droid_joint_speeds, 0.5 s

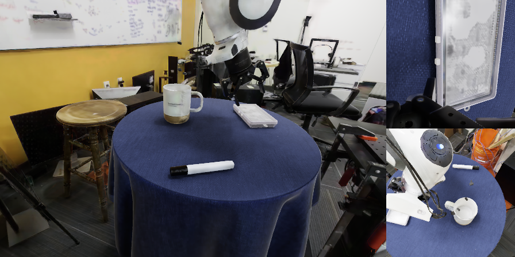R joints -1 30 -8 -114 -15 120 -118, 482 -136 79, -42 -23 -88, -77 -42 48, 88. Camera 467 510 269, 28 -85 -45, -94 -33 5

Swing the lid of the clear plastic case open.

[0.25, 0.05, -0.15, -0.19, -0.44, 0.32, 0.76, 0.00]
